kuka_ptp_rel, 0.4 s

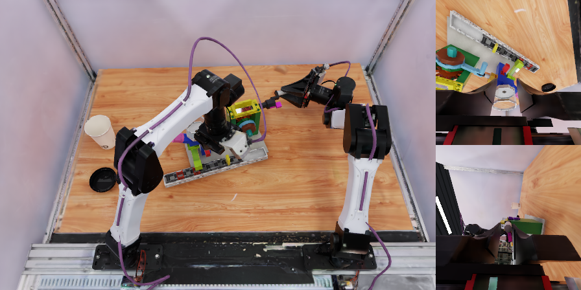R joints -6 137 80 63 -69 94, 512 -185 149, 44 90 4, 6 1 -100, 25. L joints -41 121 120 -91 9 90, 304 55 162, -13 -9 -99, -76 65 4, 47. Camera -179 3 955, 51 4 -86, 1 -100 -4

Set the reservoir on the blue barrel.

R: GRIP(24.0)
L: PTP_REL {A1 -3.97, A2 -2.91, A3 -7.53, A4 6.51, A5 -7.50, A6 -18.45}
L: GRIP(28.2)
